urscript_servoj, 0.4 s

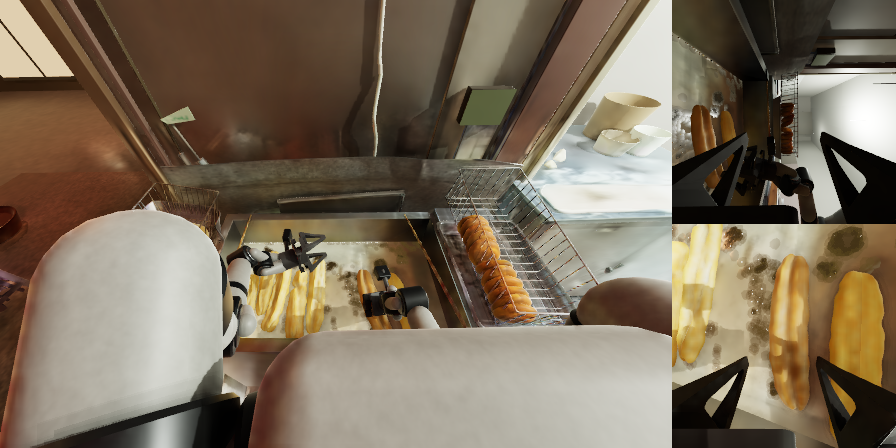R joints 29 3 -12 -107 -10 56 -10, 401 -63 91, 38 24 -89, 21 -96 -17, 84. L joints -10 14 5 -55 40 62 -70, 521 110 247, 41 -91 0, -1 0 100, 88. Torso joints 720. Base. Camera 63 63 841, 68 0 -73, -1 -100 -2
servoj([0.5026, 0.0488, -0.2181, -1.8717, -0.1717, 0.9734, -0.1691]) # right
rq_move(18) # right
servoj([-0.1784, 0.2356, 0.0907, -0.9671, 0.6957, 1.0755, -1.2166]) # left
rq_move(5) # left
set_torso([0.720])
set_base([0.000, 0.000, 0.0000])

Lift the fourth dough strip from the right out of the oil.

servoj([0.4487, -0.0185, -0.2209, -1.6477, -0.2318, 0.8426, -0.1173]) # right
rq_move(0) # left
set_base([0.000, 0.000, 0.0004])
